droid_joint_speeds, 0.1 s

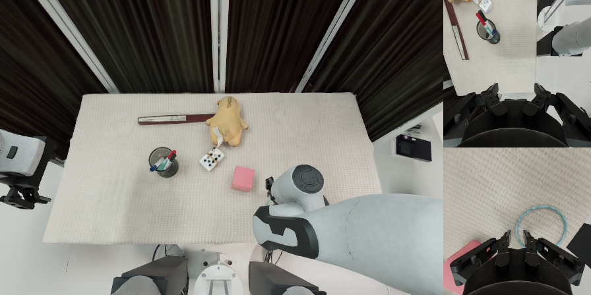R joints 11 8 2 -165 0 173 27, 339 -173 25, 1 1 -100, -87 -50 -1, 30. L joints 11 -36 16 -150 11 113 64, 305 418 303, -4 0 -100, -100 -1 4, 85. Camera 207 16 848, 36 1 -93, 6 -100 2

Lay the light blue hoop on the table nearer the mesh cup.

[0.05, 0.00, -0.05, 0.02, -0.06, -0.03, 0.06, 1.00, 0.00, 0.00, 0.00, 0.00, 0.00, 0.00, 0.00, 0.00]
